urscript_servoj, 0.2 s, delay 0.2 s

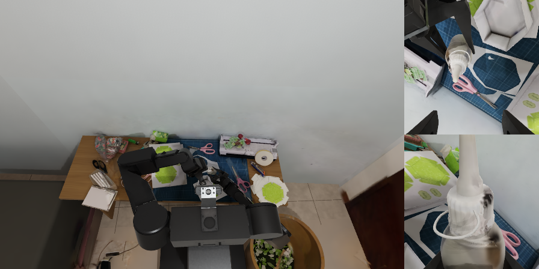R joints -1 24 34 -100 6 6 2, 394 -55 122, 77 63 -14, 62 -65 44, 41. L joints 68 -24 -75 114 27 -73 -61, 350 12 245, 34 -32 -88, -27 87 -42, 52. Camera -197 48 1354, 57 -4 -82, -4 -100 2
servoj([-0.0196, 0.4194, 0.5926, -1.7371, 0.1021, 0.1041, 0.0391]) # right
rq_move(151) # right
servoj([1.1874, -0.4188, -1.3087, 1.9865, 0.4707, -1.2810, -1.0562]) # left
rq_move(123) # left

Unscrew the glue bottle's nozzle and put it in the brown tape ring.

servoj([-0.0293, 0.4133, 0.6150, -1.7626, 0.1316, 0.1113, 0.0493]) # right
rq_move(255) # right
servoj([1.1957, -0.4042, -1.3530, 1.9685, 0.3940, -1.2404, -0.9859]) # left
